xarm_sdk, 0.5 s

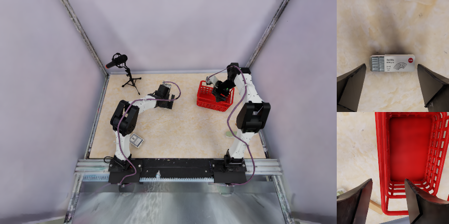R 401 -270 162, 16 43 -89, 95 -30 2, 55. L 425 77 39, 56 -18 -81, -30 -95 1, 87. Camera -159 18 973, 49 3 -87, 0 -100 -3
right.set_servo_cartesian([400.5, -270.4, 162.4, 178.7, -27.2, 73.0])
right.set_gripper_position(524)
left.set_servo_cartesian([424.6, 76.9, 38.9, 179.4, -36.3, -16.9])
left.set_gripper_position(836)

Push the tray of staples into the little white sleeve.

right.set_servo_cartesian([397.1, -259.5, 171.0, 179.6, -28.1, 73.8])
right.set_gripper_position(530)
left.set_servo_cartesian([424.6, 76.9, 38.9, 179.3, -36.3, -17.0])
left.set_gripper_position(845)
